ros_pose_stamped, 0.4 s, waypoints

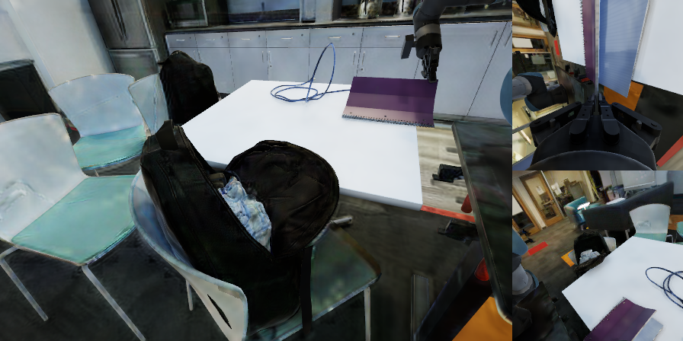R 248 -492 91, -20 76 -62, 0 -63 -77, 5. Camera 381 532 369, 40 -71 -57, -89 -44 -8
pose: {position: {x: 0.2479, y: -0.4917, z: 0.0914}, orientation: {x: -0.900, y: -0.045, z: 0.090, w: 0.425}}
gripper: {position: 0.0054}

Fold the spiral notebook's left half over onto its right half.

pose: {position: {x: 0.2476, y: -0.4977, z: 0.0655}, orientation: {x: -0.891, y: -0.038, z: 0.073, w: 0.447}}
gripper: {position: 0.0004}
